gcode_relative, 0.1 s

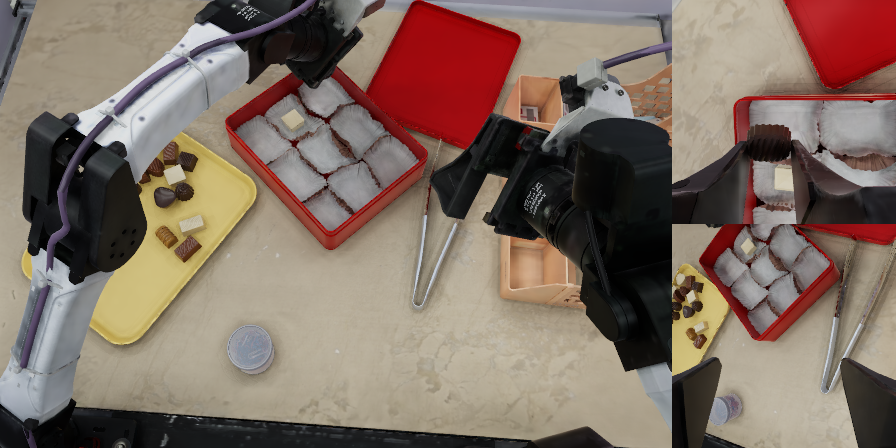R 282 -177 263, 76 34 -56, 8 -90 -43, 87. L 543 10 113, 57 -39 -72, -70 -69 -18, 31. Camera -3 -43 808, 38 2 -92, 7 -100 1

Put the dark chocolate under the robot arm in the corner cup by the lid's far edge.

T2 G91 G1 X1.2 Y-0.8 Z-2.1 A0.1 B0.1 C0.1 S3.3
